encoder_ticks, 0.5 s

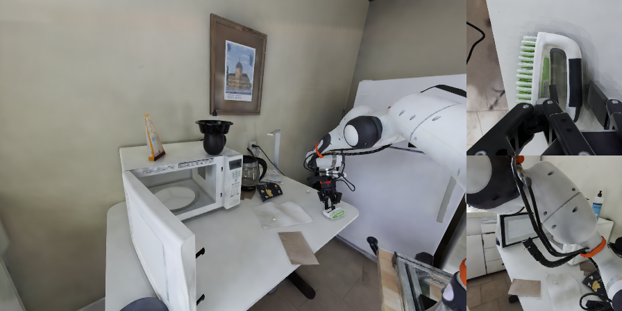R joints -45 64 -19 -71 15 107 55, 313 -523 22, -29 35 -89, 80 -43 -42, 38. Camera 257 463 553, 58 -76 -29, -79 -61 4
1541,2777,1832,1235,2219,3265,2676,38

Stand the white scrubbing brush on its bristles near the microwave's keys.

1541,2734,1834,1190,2226,3276,2638,0
